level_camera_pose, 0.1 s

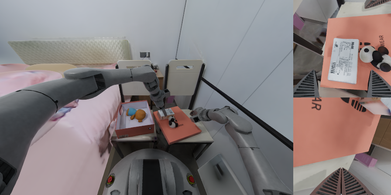R 411 573 519, 3 73 69, -43 -61 66, 0. L 135 513 516, 33 91 24, 34 13 -93, 119. Base. Camera 653, 0 59 81, 100 0 0
R603643380503573569457439566000 L534628379533591524534513407119 B500500500

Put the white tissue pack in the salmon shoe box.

L534629380532591525534513407119
